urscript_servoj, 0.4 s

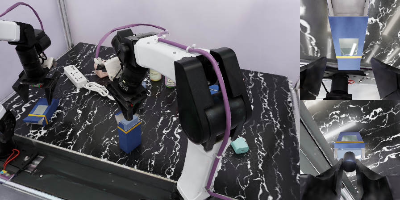R joints 51 86 73 -53 -8 -17, 189 -42 153, 14 40 -91, 94 -33 0, 23. L joints 7 78 52 -60 -1 -10, 191 328 82, 5 2 -100, 29 -96 0, 86. Camera -305 -324 651, 72 31 -63, 40 -92 0
servoj([0.8913, 1.5082, 1.2708, -0.9245, -0.1468, -0.3026]) # right
rq_move(186) # right
servoj([0.1168, 1.3674, 0.9036, -1.0517, -0.0134, -0.1671]) # left
rq_move(2) # left

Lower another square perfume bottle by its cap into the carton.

servoj([0.8932, 1.5238, 1.1082, -0.7275, -0.1455, -0.3008]) # right
rq_move(204) # right
rq_move(0) # left
